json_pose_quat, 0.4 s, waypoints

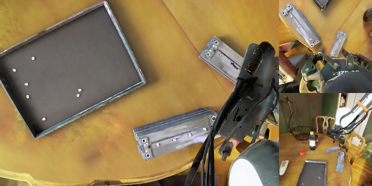R 530 -71 111, 0 -1 -100, 95 -31 1, 76. Camera 583 223 681, -9 -15 -98, 2 -99 15
{"arm": {"position": [0.530, -0.071, 0.111], "rotation": [0.004, 0.809, 0.588, 0.000], "gripper": 0.076}}

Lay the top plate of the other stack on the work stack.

{"arm": {"position": [0.574, -0.091, 0.036], "rotation": [0.000, 0.884, 0.468, 0.000]}}
